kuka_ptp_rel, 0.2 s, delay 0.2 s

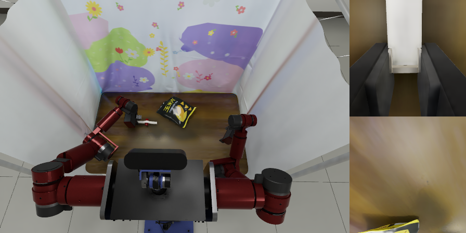R joints 134 -112 92 96 -7 -132 -54, 366 -344 143, 12 22 -97, -88 48 0, 78. L joints -127 -103 124 -50 -20 83 58, 502 219 19, -1 -17 -98, -100 3 0, 15. Camera -89 -49 1257, 46 1 -89, 2 -100 0

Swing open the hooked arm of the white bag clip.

L: PTP_REL {A1 0.21, A2 0.02, A3 0.19, A4 -0.82, A5 -0.03, A6 0.63, A7 0.08}
L: GRIP(0.0)
